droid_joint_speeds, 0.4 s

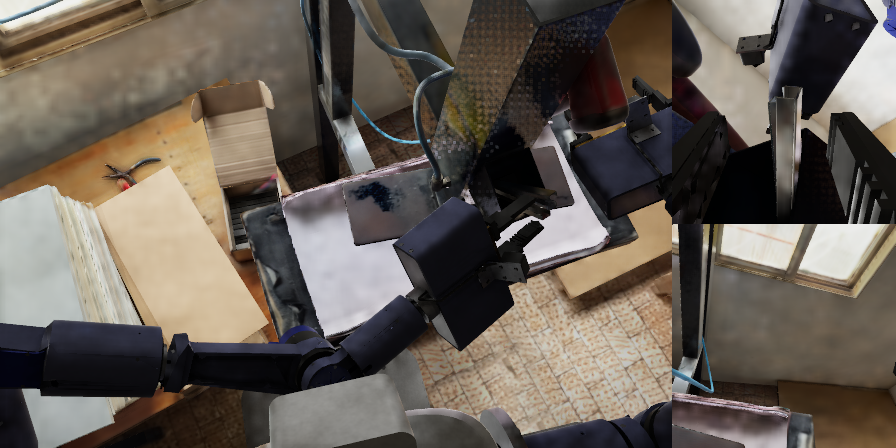R joints -2 38 92 -144 74 126 31, 414 -411 676, 93 1 -36, 13 -94 31, 82. L joints -63 102 8 -106 -18 46 -81, 278 -250 706, 45 -89 1, -59 -30 -75, 32. Camera 122 -1 1273, 32 -7 -94, -21 -98 0

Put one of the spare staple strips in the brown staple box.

[0.00, 0.00, 0.00, 0.00, 0.00, 0.00, 0.00, 0.00, 0.02, 0.06, 0.03, 0.11, 0.04, -0.06, -0.02, 1.00]
